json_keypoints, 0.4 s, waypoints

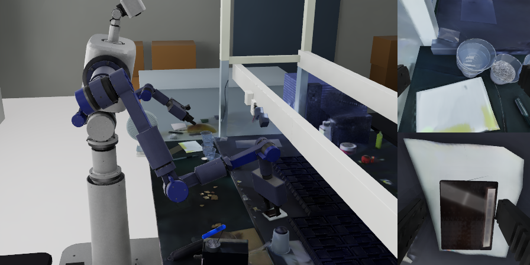R 593 -333 18, 21 8 -97, 36 -93 0, 51. L 378 424 130, 78 -1 -62, 0 -100 2, 82. Camera 122 -1766 869, 12 93 -34, 99 -13 0
{"right": {"points": [567.2, -343.0, 135.3, 580.0, -299.9, 18.5, 605.8, -366.0, 18.5]}, "left": {"points": [284.0, 425.2, 205.1, 377.9, 373.1, 131.3, 377.9, 474.8, 129.6]}}

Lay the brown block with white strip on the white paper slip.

{"right": {"points": [547.2, -350.0, 164.0, 557.4, -306.8, 47.2, 587.3, -369.7, 47.3]}, "left": {"points": [284.0, 425.3, 205.3, 378.0, 373.6, 131.5, 378.0, 474.6, 129.9]}}
